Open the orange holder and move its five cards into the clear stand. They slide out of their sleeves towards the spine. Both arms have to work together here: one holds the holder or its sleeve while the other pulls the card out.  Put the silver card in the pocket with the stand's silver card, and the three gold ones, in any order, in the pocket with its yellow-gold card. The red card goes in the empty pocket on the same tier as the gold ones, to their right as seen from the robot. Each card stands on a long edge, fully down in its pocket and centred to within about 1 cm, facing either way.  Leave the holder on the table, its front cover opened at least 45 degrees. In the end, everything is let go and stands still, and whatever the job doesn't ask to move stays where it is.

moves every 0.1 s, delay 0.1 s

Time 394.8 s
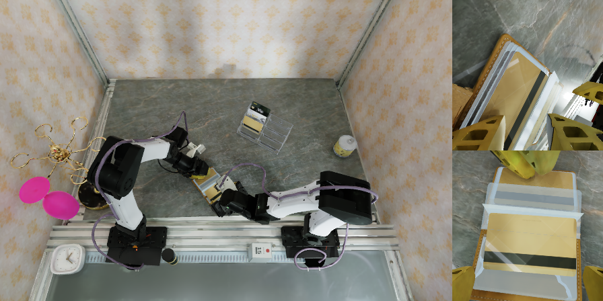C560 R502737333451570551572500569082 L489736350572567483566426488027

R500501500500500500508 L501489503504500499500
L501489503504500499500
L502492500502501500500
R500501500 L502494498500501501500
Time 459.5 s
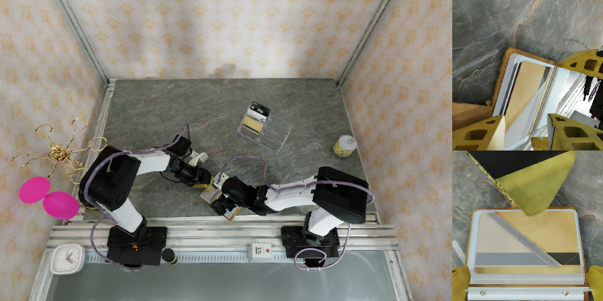C560 R500739335446575539560501580086 L492736340573566483565425489027

R499501499500499500494 L495509499499499504500
R499501498 L495509499500499504500
R498501497 L495509500499499504500
R498501497 L496508499499500503500
R498501497 L496508499499500503500
R498501497 L496508499500500503500
R498501497 L496508499500500503500
R498501497 L496508499500500503500
R498501497 L496508499500500503500
R498501497 L496508499500500503500
R498501497 L496508499500500503500
R498501497 L496508499500500503500
R498501497 L496508499499500503500
R498501497 L496508499500500503500
R498501497 L496508499500500503500
R498501497 L496508499500500503500
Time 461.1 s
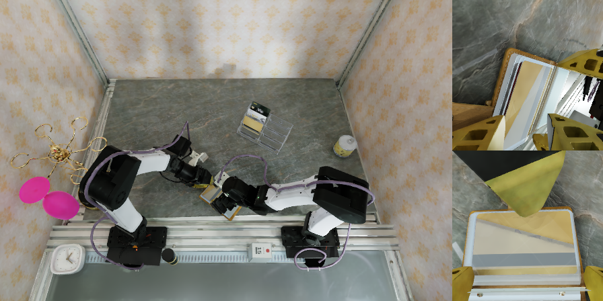C560 R501739335447575539561502579081 L492736341573566482565425489027

R498501497 L496508499500500504500
R498501497501497499510 L496508499500500504500
R498501497501497499510 L496508499500500503500
R498501496500497499507 L496508500500500503500
R498501495500497499500 L496508500500500503500
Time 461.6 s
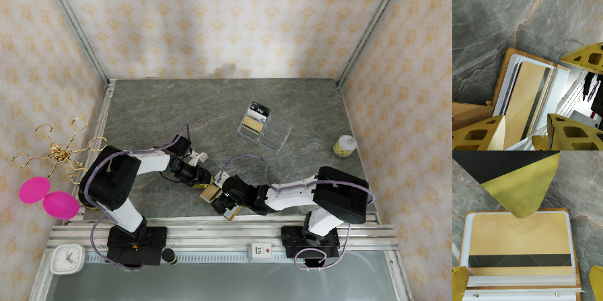C560 R501739336447574541562501579090 L492736341573566483565425489027

R498502495499497499500 L496508499500500503500
R497502495499497499500 L496508499500500503500
R498502494499497499500 L496508499500500504500
R499502493499497499500 L496508499500500504500
R500503492499497499500 L496508499500500504500
R502503491499497499500 L496508500500500503500
R502503491499497499500 L496508500500499503500
R502503491499497499500 L496508500500499503500
R502503491499497499500 L496508499500500504500
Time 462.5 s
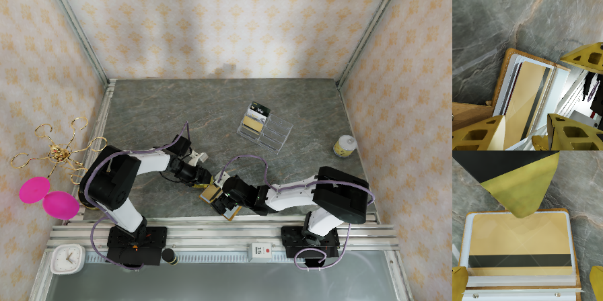C560 R501739336446574541562501579090 L492736341573566482565425489027

R502503491499497498500 L496508499500500504500
R502503491499497498500 L496508499500500504500
R502503491499497498500 L496508500500499503500
R502503491499497498500 L496508500500499503500
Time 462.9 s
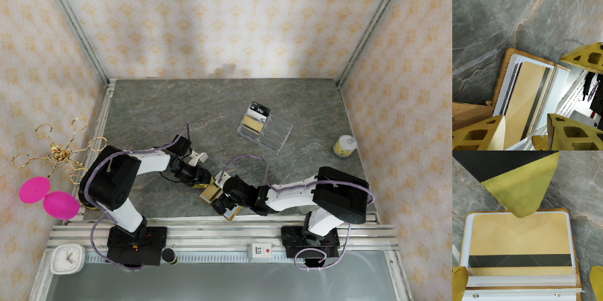C560 R501739336446573541562501579090 L492736341573566482565425489027

R502503491499497498500 L495508500500499503500
R502503491498497498500 L495508499500499504500
R502503491498497498500 L496508499500500504500
R502503491498497498500 L496508499500500504500
R502503491498497498500 L495508500500499504500
R502503491498497498500 L495508500500499503500
R501498493498497498500 L496508500500499503500
R501493495498497498500 L496508499500500504500
R501492495498497498500 L496508499500500504500
R501492494498497498500 L495508499500499504500
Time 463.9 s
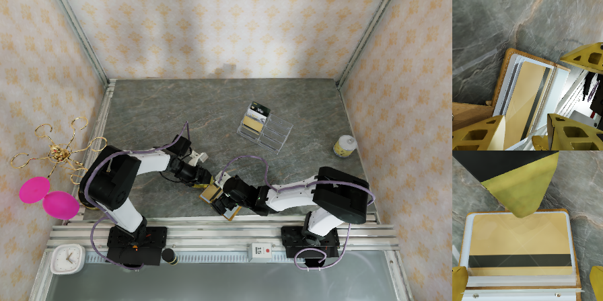C560 R501739336446573541562501579090 L492736341573566482565425489027

R502492492499497498500 L495508500500499503500
R502493490499497498500 L496508500500499503500
R501493491499497498500 L496508499500500504500
R500494492499497499500 L496508499500500504500
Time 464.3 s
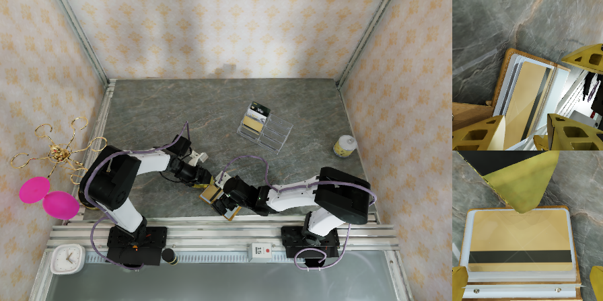C560 R501739335447574540561501579090 L492736341573566482565425489027

R500494495 L495508499500499504500
R499495495 L495508500500499503500
R499498495 L496508500500499503500
R499501495 L496508499500499504500
R499501495 L496508499500500504500
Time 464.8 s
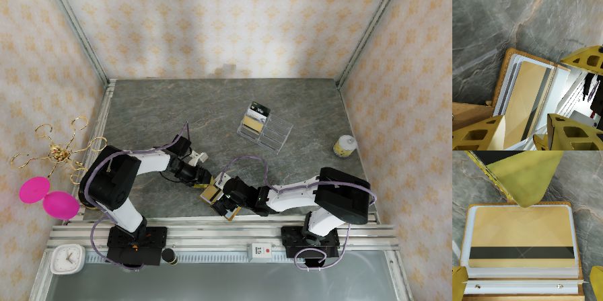C560 R502740334447575540561501579090 L492736341573566482565425489027

R499500495 L495508500500499504500
R498500495 L495508500500499504500
R499499495 L495508500500499503500
R499500495 L496508499500499504500
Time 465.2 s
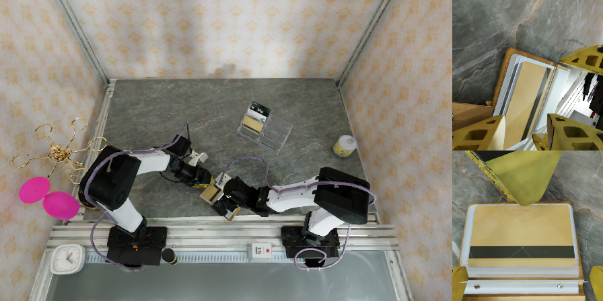C560 R502740334447575540561501579090 L492736341573566482565425489027

R499499495 L496508499500500504500
R499499495 L496508499500500504500
R499499496 L495508500500499504500
R499499498 L495508500500499503500
L495508500500499503500
L496508499500500504500
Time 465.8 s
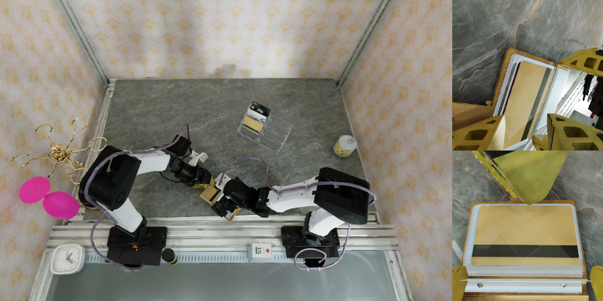C560 R502740334446575539560501580090 L492736341573566482565425489027

L496508499500500504500
L496508499500500504500
L495508500500499503500
R500499498500501499500 L496508500500499503500
R500498497 L496508500500499503500
R499498497500502499500 L496508499500500504500
R499498499500503499500 L496508499500500504500
R499498501499504500500 L496508499500500504500
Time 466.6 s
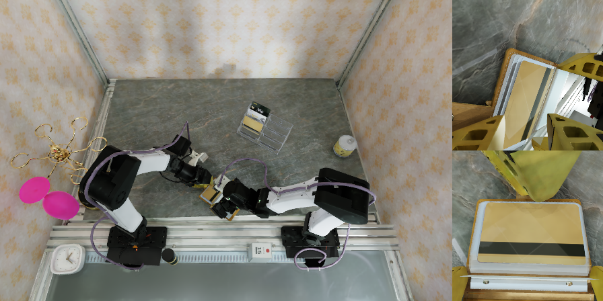C560 R501740332446575539558500581090 L492736341573566482565425489027

R498498503499504500500 L495508500500499503500
R497498504499504500500 L495508500500499503500
R496498506499504500500 L496508500500499503500
R496498506499504500500 L496508499500500504500
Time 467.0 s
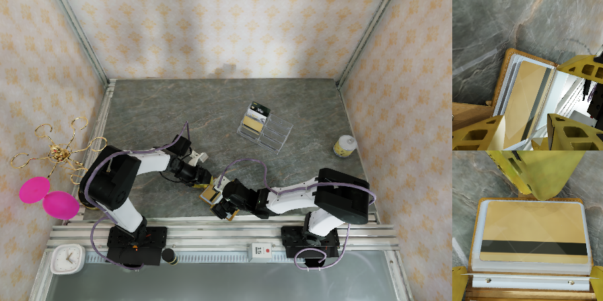C560 R501740332446575539558500581090 L492736341573566482565425489027

R496498505499504500500 L496508499500500504500
R496498505499504501500 L496508499500500504500
R496497505499504501500 L496508500500499503500
R496497506499504501500 L496508500500499503500
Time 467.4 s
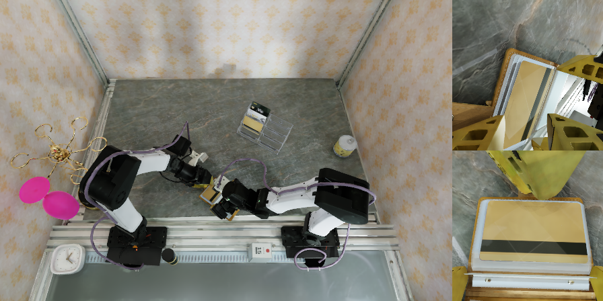C560 R501740332447575539558499581090 L492736341573566482565425489027

R496498505500504501500 L495508500500499504500
R498499505500503501500 L496508499500500504500
R498498504 L496508499500500504500
R499498503 L495508500500499504500
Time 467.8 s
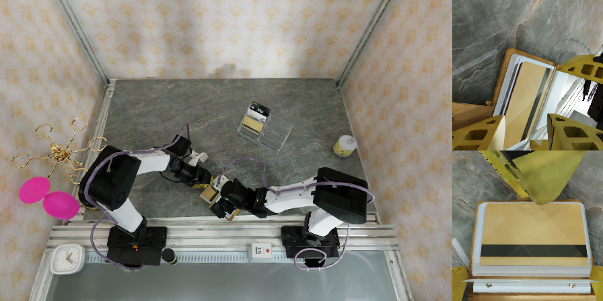C560 R500740332448576539560501580090 L492736341573566482565425489027

R499498503 L495508500500499503500
R499498503 L495508500500499503500
R499498502 L496508499500500504500
R498498502 L496508498500500504500
R499498501 L496508499500500504500
R499498501 L495508500500499503500
L495508500500499503500
L496508500500499504500
L496508499500500504500
L496508499500500504500
L495508500500499504500
L496508500500499503500
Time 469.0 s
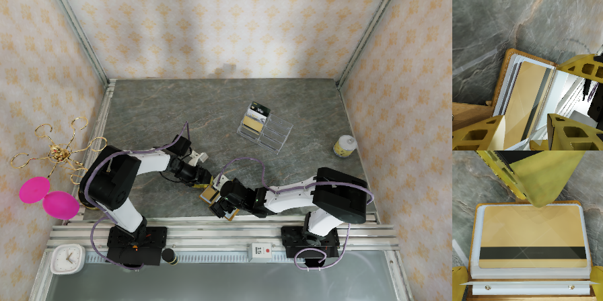C560 R500740333448576540561501579090 L492736341573566482565425489027

R499499502 L496508500500499503500
R498498504 L495508499500499504500
R497498505501501501500 L495508499500500504500
R497498506 L495508499500499504500
R496498507 L495508499500499504500
R496498508 L496508500500499503500
R496499506 L495508500500499504500
R497499506 L495508499500499504500
R497499505 L496508499500500504500
R497499505 L495508499500499504500
R497499505 L495508500500499504500
R497499505 L495508500500499504500
R497499505 L495508499500499504500
R497499505 L495508500500499504500
R497499505 L495508500500499504500
R497499505 L495508500500499504500
R497499505 L495508499500500504500
R497499505 L495508499500499504500
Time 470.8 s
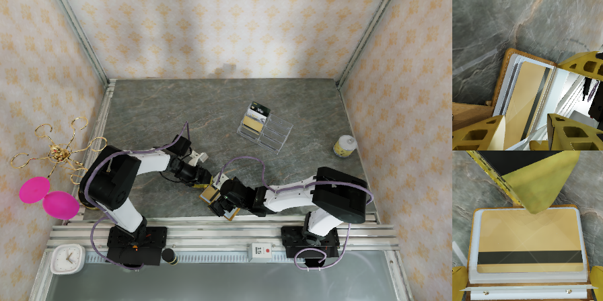C560 R500739334448575540562501579090 L492736341573566482565425489027

R497499504 L496508500500499504500
R497499504501500501490 L496508500500500503500
R497499504501500501490 L495508500500499504500
R498500505501501501494 L495508499500499504500
R497500504 L496508499500500504500
